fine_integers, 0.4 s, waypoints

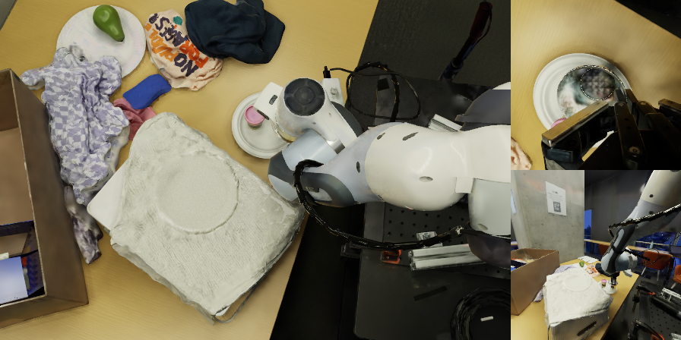R 522 -80 81, 3 -15 -99, -35 92 -15, 7. Camera 513 372 1274, 6 -29 -96, -98 -19 0
52202,-7987,8146,-5601,30747,-2413,683

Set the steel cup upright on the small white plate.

53194,-8861,6098,-5422,30546,-2501,11
